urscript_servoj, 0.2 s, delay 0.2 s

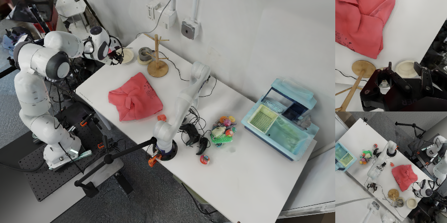R joints 11 19 15 -122 -12 155 13, 564 287 176, 22 9 -97, -39 92 0, 66. Camera 194 -710 1355, 29 35 -89, 77 -64 0
servoj([0.2000, 0.3389, 0.2681, -2.1367, -0.2143, 2.7053, 0.2300])
rq_move(62)

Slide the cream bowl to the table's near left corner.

servoj([0.2594, 0.5401, 0.2420, -1.9368, -0.2846, 2.7378, 0.2325])
